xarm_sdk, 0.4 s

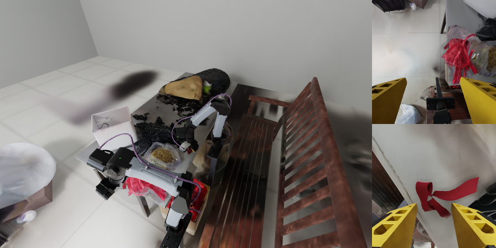R 174 -210 17, -3 -2 -100, 97 -24 -2, 56. L 274 351 309, 44 -2 -90, -3 -100 1, 93. Camera -168 540 950, 35 -68 -64, -89 -45 0
right.set_servo_cartesian([174.2, -210.4, 16.6, -178.6, 1.4, 76.4])
right.set_gripper_position(514)
left.set_servo_cartesian([274.1, 350.5, 309.0, 179.5, -26.0, -1.5])
left.set_gripper_position(850)

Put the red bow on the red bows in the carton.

right.set_servo_cartesian([179.1, -207.1, 16.7, -179.7, 0.4, 75.7])
right.set_gripper_position(367)
